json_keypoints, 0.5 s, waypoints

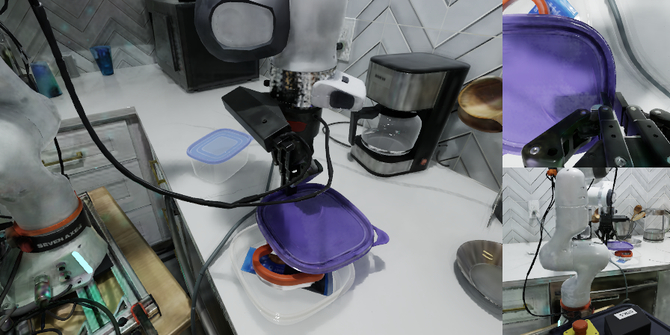R 343 -359 88, 0 3 -100, 28 96 3, 11. Camera 39 -600 398, 55 61 -57, 74 -67 -2
{"arm": {"points": [343.3, -362.7, 207.6, 339.0, -374.2, 87.2, 347.9, -344.3, 88.1]}}

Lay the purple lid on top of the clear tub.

{"arm": {"points": [286.1, -364.4, 210.3, 283.2, -373.7, 90.3, 289.2, -354.6, 90.4]}}
